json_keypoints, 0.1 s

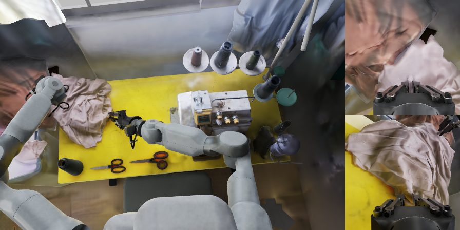R 532 262 33, 43 71 -55, 78 1 63, 20. L 609 485 117, 29 31 -91, 71 -70 -1, 10. Camera 111 -22 1324, 30 -2 -95, -5 -100 0
{"right": {"points": [480.3, 176.2, 99.2, 517.0, 261.3, 20.5, 547.7, 261.9, 45.4]}, "left": {"points": [574.3, 447.6, 225.3, 620.1, 474.1, 116.6, 598.6, 495.2, 116.9]}}

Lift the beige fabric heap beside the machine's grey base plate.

{"right": {"points": [478.5, 175.5, 98.8, 522.3, 260.9, 26.1, 537.9, 261.1, 38.5]}, "left": {"points": [575.3, 446.9, 225.4, 617.7, 476.6, 116.7, 603.5, 490.6, 116.8]}}
